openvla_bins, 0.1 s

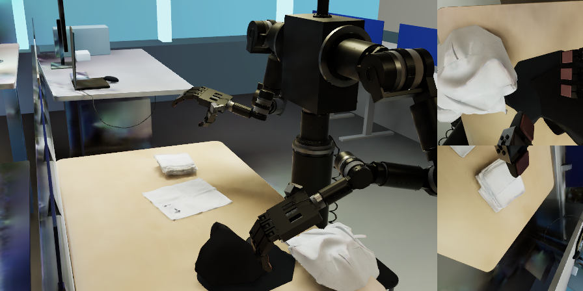R -98 -122 2352, -87 46 -19, -36 -31 88, 117, tips -37 84 167, 68 210 227, 65 238 202, 65 257 170. L 205 278 1554, -51 3 86, 31 -92 22, 95, tips -28 -95 161, 13 -195 198, 8 -220 173, 6 -237 142. Camera 948, 0 -94 -34

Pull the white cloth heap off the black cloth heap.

128 128 128 128 128 128 255 128 128 128 128 128 128 128 128 128 128 128 128 138 126 127 122 145 115 197 128 128 128 127 129 128 127 129 128 128 128 128
